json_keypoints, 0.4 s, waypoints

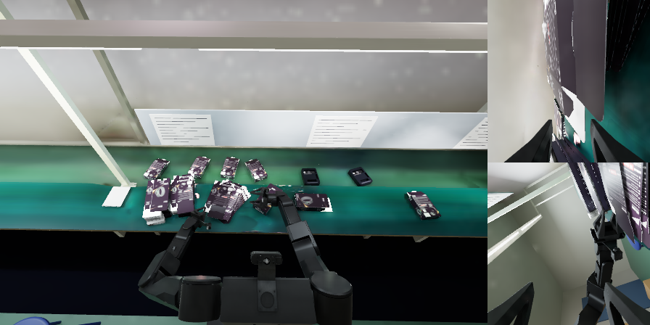R 543 22 158, 4 100 0, -44 2 -90, 63. L 518 310 45, 87 -42 -28, -28 7 -96, 34. Camera -100 66 1247, 64 0 -77, 1 -100 0
{"right": {"points": [537.6, -97.5, 157.9, 561.3, 21.5, 195.4, 524.4, 23.3, 120.9]}, "left": {"points": [413.9, 360.0, 78.1, 510.3, 311.9, 18.9, 525.1, 308.1, 70.5]}}

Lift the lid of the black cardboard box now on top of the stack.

{"right": {"points": [537.6, -97.5, 158.6, 561.3, 21.4, 196.4, 524.4, 23.3, 121.5]}, "left": {"points": [420.2, 358.4, 78.8, 516.6, 310.2, 19.5, 531.3, 306.3, 71.3]}}
